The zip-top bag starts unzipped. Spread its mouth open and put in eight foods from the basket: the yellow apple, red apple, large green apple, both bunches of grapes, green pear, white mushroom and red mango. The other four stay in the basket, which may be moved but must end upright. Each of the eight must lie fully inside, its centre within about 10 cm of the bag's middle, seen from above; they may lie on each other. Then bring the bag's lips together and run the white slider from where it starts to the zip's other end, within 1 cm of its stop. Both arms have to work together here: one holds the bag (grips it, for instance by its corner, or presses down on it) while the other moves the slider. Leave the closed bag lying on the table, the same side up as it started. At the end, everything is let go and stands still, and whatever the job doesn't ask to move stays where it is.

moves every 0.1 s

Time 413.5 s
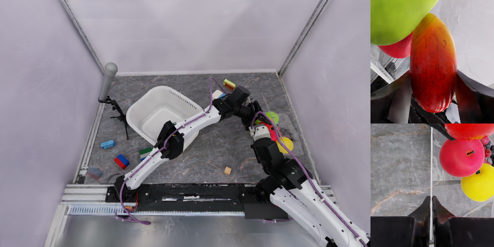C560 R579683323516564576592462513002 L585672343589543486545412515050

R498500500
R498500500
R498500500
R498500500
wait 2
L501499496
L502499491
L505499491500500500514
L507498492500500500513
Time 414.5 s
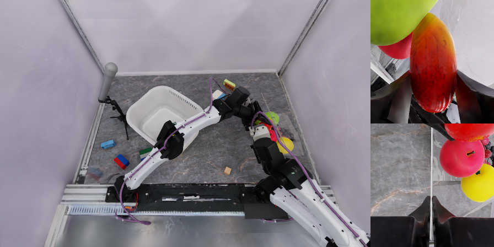C560 R579683322516564575591462514002 L585672343590542487544411514055

R498500500 L507497492500500500513
R498500501 L504501492
R498500501 L502502492497501501500
L502502492497501501500
L502502491497501501500
L492497493497501501500
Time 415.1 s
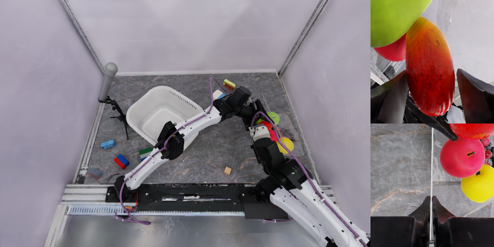C560 R579683322515564576591462514002 L586671343590542489543411513061

L482492495497501501500
L472488494498501501460
L464484494499500502460
L461479493502499502468
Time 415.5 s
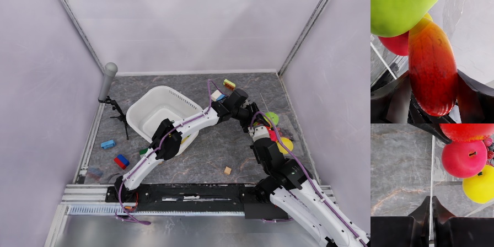C560 R578684322513565575591463516002 L581673341589544490545412514052

R502498501 L463476492505498501469
R502498501 L466476494507498500469
R502498501 L474477497506499499469
R502498501 L477478497506500498490
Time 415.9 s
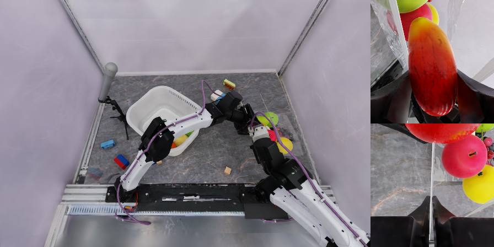C560 R578684322513565575591463516002 L575671339588547496547413512051

R503498501 L479480496505500499490
R503499501 L478481495505500499490
R503499501 L477481493504500500490
R503499501 L478482493504501500490
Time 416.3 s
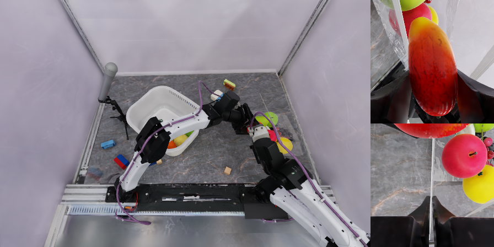C560 R578684322513565575591463517002 L572670339589546501546412510051

R503499501 L478483493504501501490
R503499501 L478485493504501501490
R503499501 L480486493
R503499501 L483487494
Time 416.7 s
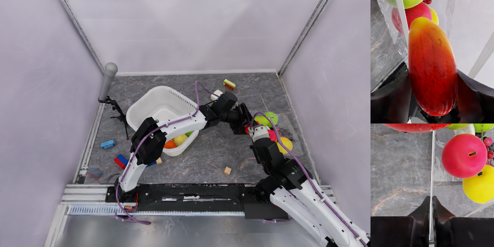C560 R578684322513565575592463516002 L569669339588547505546412508051

R502499501 L485488494
R502499500 L486489494500503500490
L486489493499503500490
L486489493499504501490
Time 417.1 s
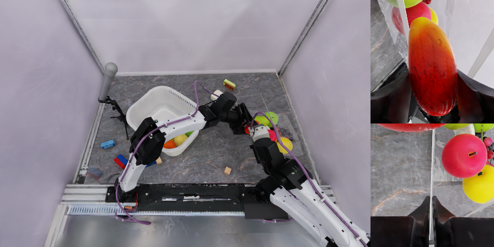C560 R578684322513564575592464515002 L569668339589546506546411507051

L488490493499503501490
L492492493499504501490
L495494495498503500490
L498496497
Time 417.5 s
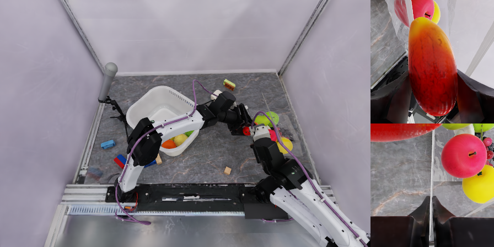C560 R578683323514564576592464514002 L566667337588548503548413506051

L500496500
L500495502
L501495503
L501495504
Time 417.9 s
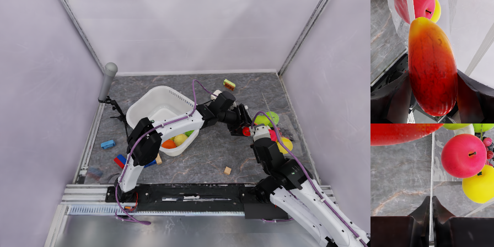C560 R578683323514564576592464513002 L566667336588548501548413507051

L502495503
L502496502
L502496502
L502496502
L502496502
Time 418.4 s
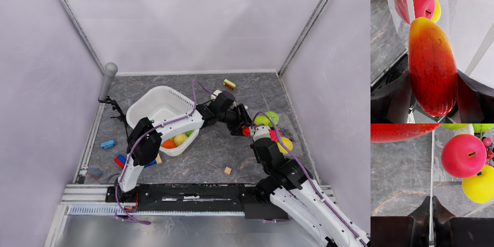C560 R578683323514564576592464514002 L566667336588548501548413507051

L502496502
L502496502
L502496501
L502496501
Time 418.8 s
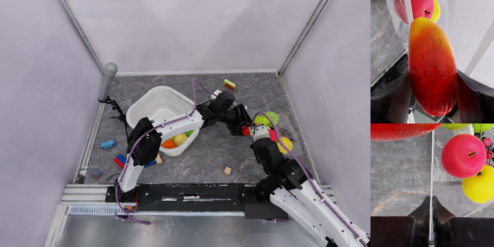C560 R578683323513564576592463515002 L566667337588548501548412507051

L502497501
L501497501
L501498501
L501498501
L501498501
R501500500 L514499502499502498490
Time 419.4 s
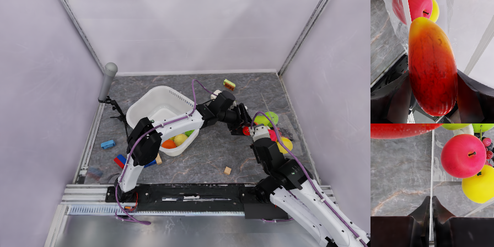C560 R578683323513564576592463515002 L566666337588547501547412506051

R502500500500500502499 L527500504497504496490
R502500500499500503499 L536507505494506496490
R502500500499500504499 L538529501490508500490
R501501500499500504499 L533548497487508505490
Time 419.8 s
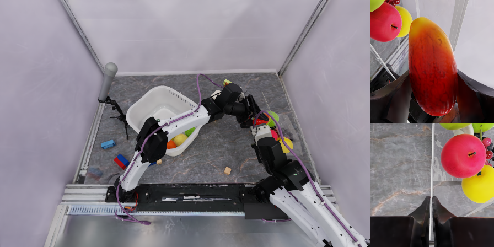C560 R579683323512564576593466514002 L577659342593537500537407504051

R501502500499499504499 L529553496486508508490
R500503500499499503499 L524545496489506508490
R499504500 L521535496491505507490
R497505500 L513531495492504507490
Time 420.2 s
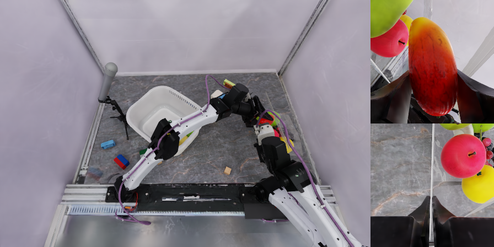C560 R580682323512563577594468512002 L584664345592538495538408508051

R498505499 L507529496493504507490
R497506498497498500499 L504529495495503506517
R497506498497498500499 L503528494496503506518
R496506498497498500499 L503528494496503505516
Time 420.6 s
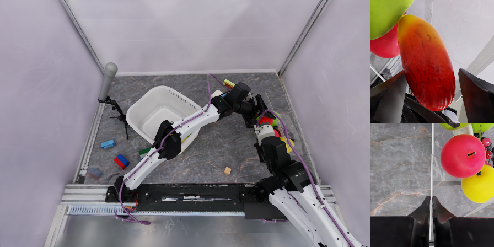C560 R580682323512563577594467513002 L585664345592539494540409509066

R497505498 L502528494496503505500
R497505499 L502529494496502505500
R498505499 L502528494496502505500
R498504498 L502527495496502504500
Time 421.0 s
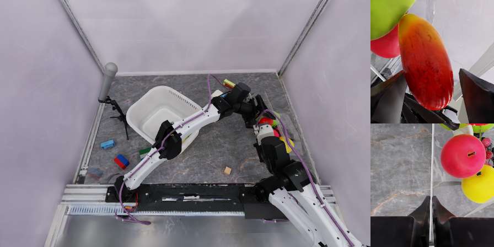C560 R580682323512563576593467513002 L585665345591540493540409510067

R498504498 L503522495499503504500
R498503498 L503512494501503503500
R499502499 L499502494510505501500
L496501493517507501500
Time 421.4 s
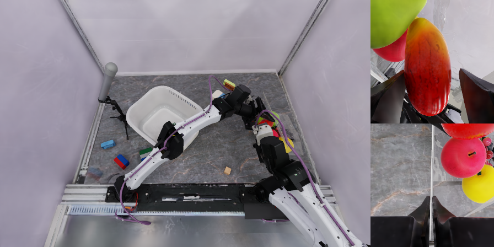C560 R580682323511564576593466515002 L586670345591541490542410508067

R499502499 L493501492523509500500
L489499492526509499500
L485496493528510499500
L481493496529510499500
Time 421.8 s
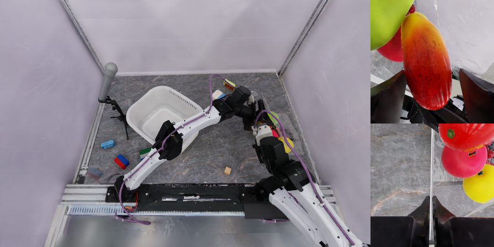C560 R579683323511565575593466516002 L584670342591541489539409486067

L474486499527511499500
L469481501524510499500
L469480501519509500500
L469479501513507500500
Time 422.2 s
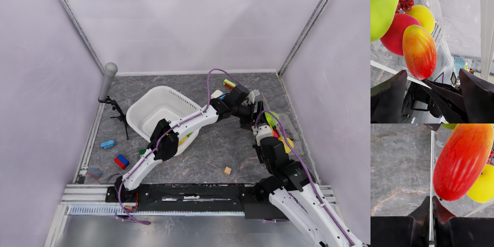C560 R579683323511565576593467515003 L579669340590542488536414465067

L470478504509505500500
L471478504505503500500
L474476503504503499500
L477475500504503498500
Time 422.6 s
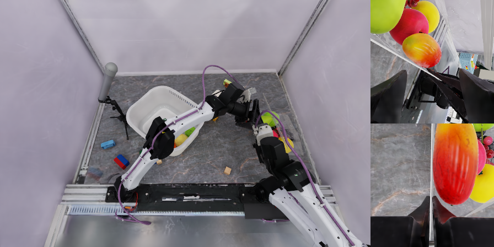C560 R579683323511564576593467514003 L574668342589544487536415461067

L479475499503503498500
L480477499503502499500
L480476499503502498500
L480478500503501499500
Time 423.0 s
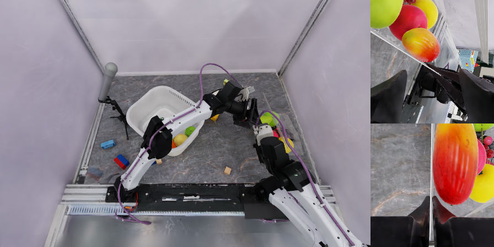C560 R579683323511564576594467514003 L571666342589543486535415460067

L482479499503501499500
L485478500503501498500
L487480499502501499500
L488482499
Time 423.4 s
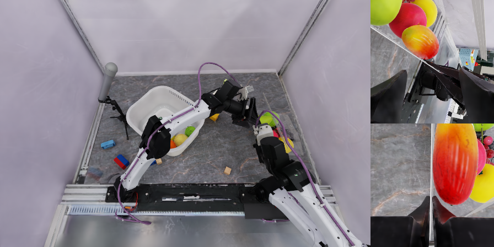C560 R579683323511564576594468514003 L570665342589543486535415460067

L488482499
L489482500503500498500
L490482500503500498500
L493485500502500498500
